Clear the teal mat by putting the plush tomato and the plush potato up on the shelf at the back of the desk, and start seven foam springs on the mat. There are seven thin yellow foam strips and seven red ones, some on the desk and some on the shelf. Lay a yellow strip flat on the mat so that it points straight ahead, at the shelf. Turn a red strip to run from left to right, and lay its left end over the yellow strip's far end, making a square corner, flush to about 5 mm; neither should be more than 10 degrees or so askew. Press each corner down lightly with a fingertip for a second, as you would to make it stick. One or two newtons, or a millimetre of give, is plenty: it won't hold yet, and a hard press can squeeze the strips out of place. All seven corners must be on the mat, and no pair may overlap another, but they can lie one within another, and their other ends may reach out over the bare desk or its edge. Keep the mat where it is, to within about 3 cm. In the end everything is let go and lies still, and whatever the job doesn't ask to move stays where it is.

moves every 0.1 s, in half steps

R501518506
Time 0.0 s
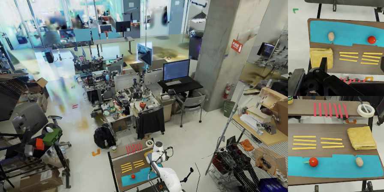C536 R531894498494599516410501457089e560823370

R501538512
R502564522
R503586532502500502500
R505590534
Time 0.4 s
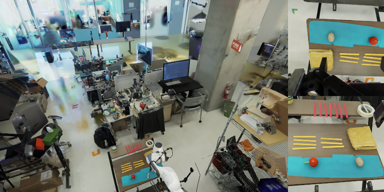C536 R530900499494599515410501457089e559822372

R506594536506498501500
R506594536506498503500
R508596535508498503500
R507570525506498503500
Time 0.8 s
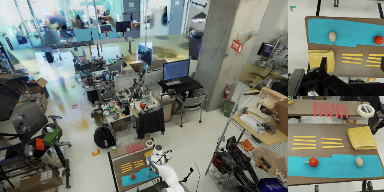C536 R531914504493598517409501458089e557819379

R505570526506496503477
R503574528506496503477
R501584532508496503480
R500570524506496503491
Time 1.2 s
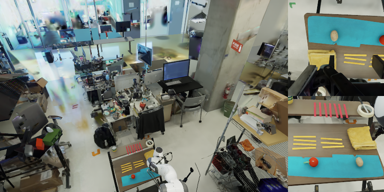C536 R532926509492598520410502457066e556817387

R498574524505496506500
R497576528507498505500
R497586532507498505500
R498570524506498503500
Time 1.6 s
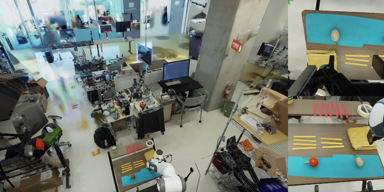C536 R532937512491597522410501457066e554816397

R501574526504498504500
R501578530507496505500
R501586534507496505500
R503570526506498503500
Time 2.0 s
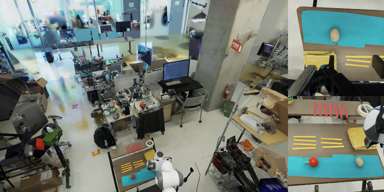C536 R532948516488596524410499457066e550816408

R505574528506498499500
R503578534506498499500
R504582540508498501500
R508566537506496497500
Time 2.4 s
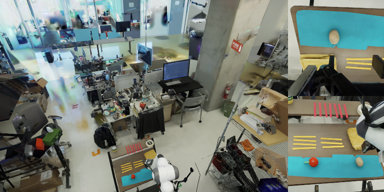C536 R531958518485595526410497457066e544818420

R509544533506496495500
R508550537506496495500
R504562540508498499500
R505580546510498499500
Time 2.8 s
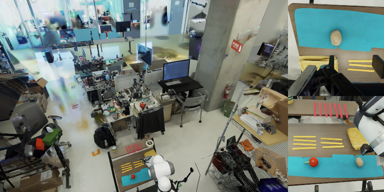C536 R531965520485595527410498457066e538821428

R510570539508498497500
R512578543506496495500
R511582545506498497500
R507588550508498499500
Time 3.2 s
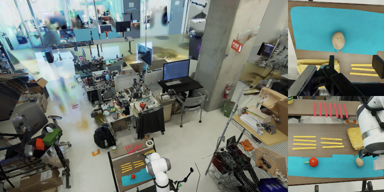C536 R532977524483594530410498456066e533828442

R508570543506498497500
R508568541506498497500
R504560538
R499554534
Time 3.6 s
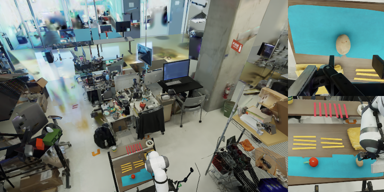C536 R532987528484594531410499456066e530835451

R499548532
R499542528504498502500
R498530524
R498524522
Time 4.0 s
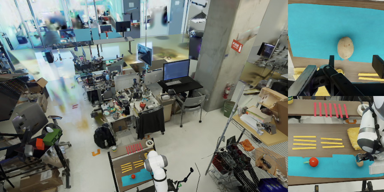C536 R532993530484593532410500456066e529840456

R500520520
R500518518
R500518518
R500520518
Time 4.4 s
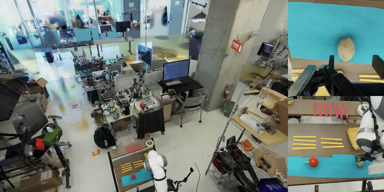C536 R532996532484593532410499456066e528842458

R502516516
R501512514
R503506512
R503502512
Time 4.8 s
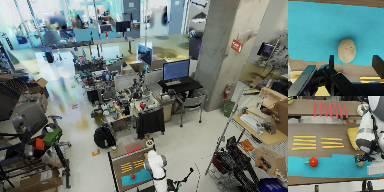C536 R531997532484593532410499456066e528844460

R503500510
R503498510
R503498508
R502500504
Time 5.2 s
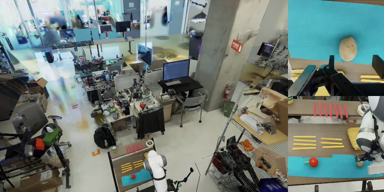C536 R532997534483593533410500456066e528844460

hold
hold
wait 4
R497514506
R495528511500496500500
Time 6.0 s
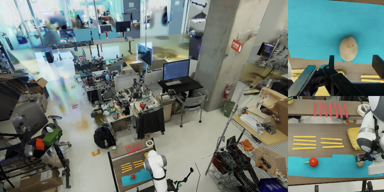C536 R531998534483593533411499455066e528845461

R492552519
R491574527500494498500
R493576529
R495572527
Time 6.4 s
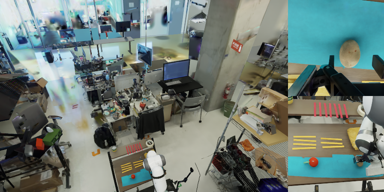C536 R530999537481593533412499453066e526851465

R496550521
R497528514
R497510508
R498500504
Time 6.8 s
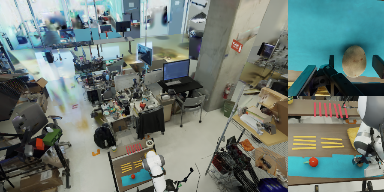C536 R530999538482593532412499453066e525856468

R498496502502500498460
R498498500500500498460
R498498498500500500460
R500500496500500500460
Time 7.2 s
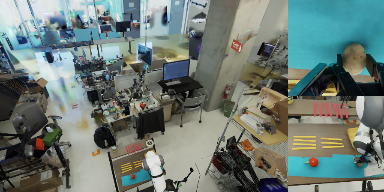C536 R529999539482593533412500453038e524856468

R502500496500500500460
R502500496500500500467
R500482496498500500470
R500462496498500500470
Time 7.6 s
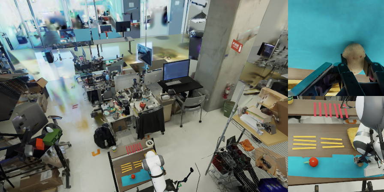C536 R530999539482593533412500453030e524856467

R480426502498500500470
R462394506
R431376511
R403372512500500500490
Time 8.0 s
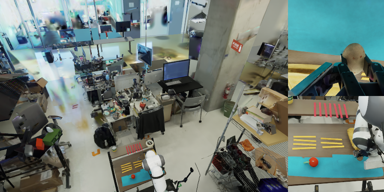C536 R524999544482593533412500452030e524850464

R394392509
R400414506
R410434503498500498490
R446458500
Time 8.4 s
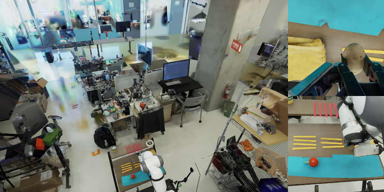C536 R507988547480592533413499450030e520844457

R450462503
R449462509
R435456515498502496490
R443462512
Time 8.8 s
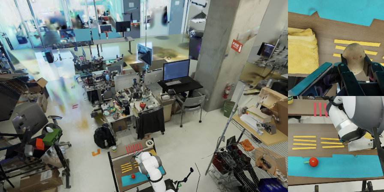C536 R499984549482593533413501450030e515843454

R433460515
R430460519498500502490
R422458524
R438466520
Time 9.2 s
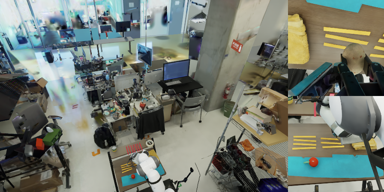C536 R489979552482593533414501449030e510843450

R434468521
R430470523498500500490
R421468530
R436478527
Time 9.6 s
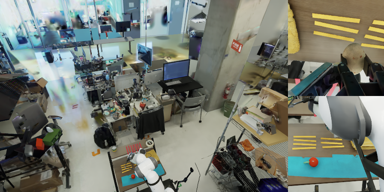C536 R479974554480593532414500448030e506843447

R435484529
R431486533498500498490
R422484540
R437488535
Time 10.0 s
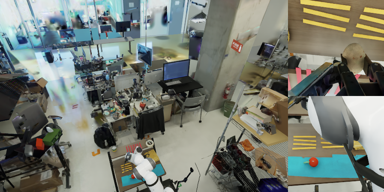C536 R468970558479592532415499448030e502845446

R435488537
R432490539500500498490
R422488544
R438494539
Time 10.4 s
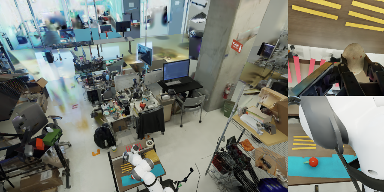C536 R458967562479592532415499447030e498849446

R436496543
R432500547498500496490
R423498554
R438502547
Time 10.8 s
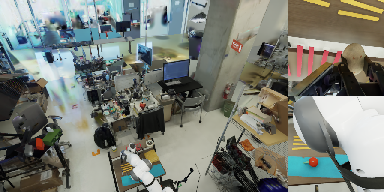C536 R448965567478592531416498446030e495854448

R437508551
R435512555
R426514562
R441514552
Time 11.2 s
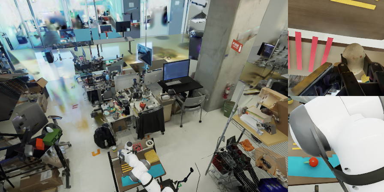C536 R438965572478592531416498445030e492862451

R446528558
R454538557
R456540559
R459540554
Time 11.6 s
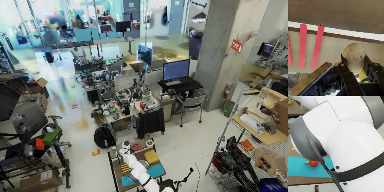C536 R430968578478593531416499445030e490872455

R471542547
R482540538
R491538531
R495532527
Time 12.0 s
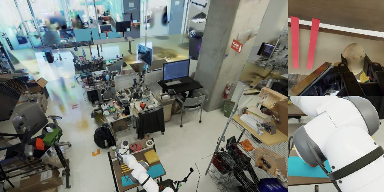C536 R427973581479593531417500445030e490881458

R498528522
R500522518
R501520514
R503522512
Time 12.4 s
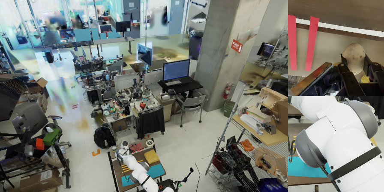C536 R426976583479592532417500445030e491885460

R505522510
R507518509
R507514507
R507508507
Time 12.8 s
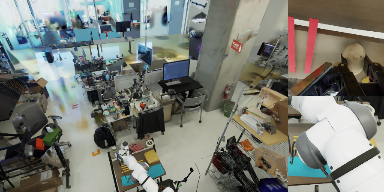C536 R426978583479593532417500445030e491887460

R507506507
R507506507
R507506507
R505506506
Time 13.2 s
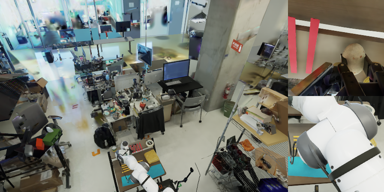C536 R427978584480593532416500446030e491888461

R502504504
hold
hold
hold
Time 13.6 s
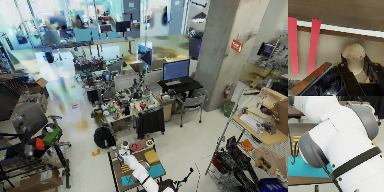C536 R427978584480593531415500447030e492889462

hold
hold
hold
hold
R502500498500498500525
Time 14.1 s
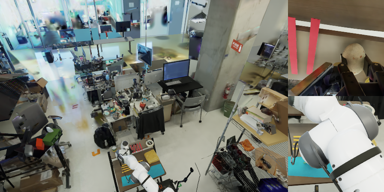C536 R427978584480593531415499447030e492889462

R502500498500498500525
R502496498500498500525
R504494496500498500517
R507476489500498500507
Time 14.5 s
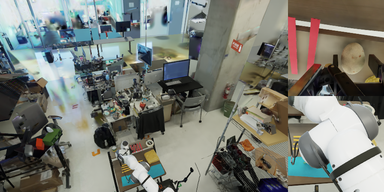C536 R427978584480593531415499447055e492888461

R511460485
R522432464500496500500
R534408444502492500500
R548418419502488500500
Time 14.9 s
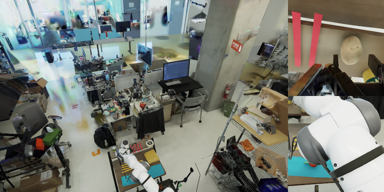C536 R427971583479592532416500445054e492881459

R558436398502486500500
R565460385500486502500
R568488376500486502525
R570504374500486504525
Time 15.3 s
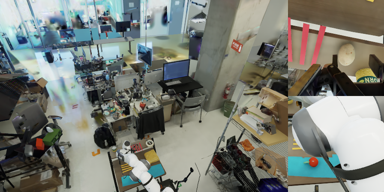C536 R432965575478592532419501441057e492865453

R572512376500486504523
R572516380500486504513
R575514386502486504500
R573512392503486506500
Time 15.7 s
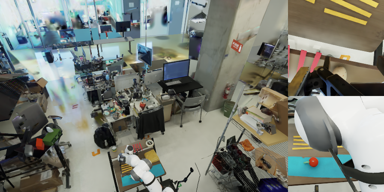C536 R440971559474592530424500435080e496853449

R576514396505486506500
R578514400505486506500
R578514402506486503500
R579514404506486501500
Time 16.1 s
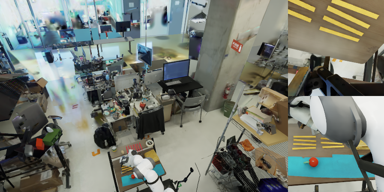C536 R447976547469591528429498430080e504847449

R581514405506488501500
R581514409506488499500
R583516411506488499500
R585518411508488499500
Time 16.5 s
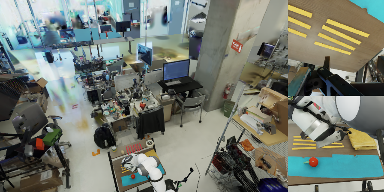C536 R454980535465590527433496425080e514844453

R586520413508488497500
R588526415506488495500
R588538415506486495500
R582550417504488496500e663566578
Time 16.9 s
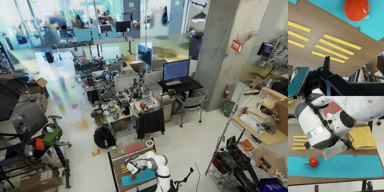C536 R463982524462588527438498421080e534846463

R562546435504490496500
R546548441502492496500
R537544446503494494500
R531538449503494494500
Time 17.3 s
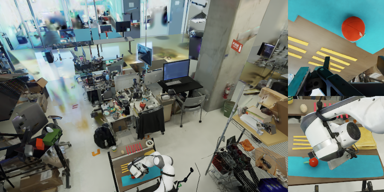C536 R468988517459588526442497419080e549854470

R531534453503496494500e524524514
R534530460501498494500e517514508
R535524466501500494500
R534522474501502492500
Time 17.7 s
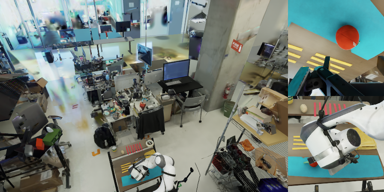C536 R468992513458587525444497417080e552858472

R530524483501502492500
R527526487501502492500
R525530489503502492500e482504504
R525532491503504492500e478504504
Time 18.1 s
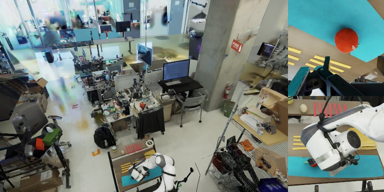C536 R468993513458587525445497417080e552859472

R525526489503504492500
R525520485501504492500
R525512487503504492500
R525508489503504492500
